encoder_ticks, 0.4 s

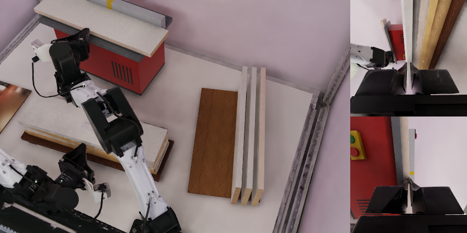R joints 52 125 91 34 29 -89, 461 113 245, 92 40 0, 0 -1 100, 0. L joints -95 106 46 14 -78 45, 141 -18 119, 96 -23 -14, -14 1 -99, 4. Camera -309 -439 1073, 55 18 -82, 31 -95 0
2641,3475,3085,2432,2379,1034,0,962,3249,2574,2206,1156,2555,4

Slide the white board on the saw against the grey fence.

2622,3479,3087,2432,2351,1030,0,962,3249,2574,2206,1156,2555,5
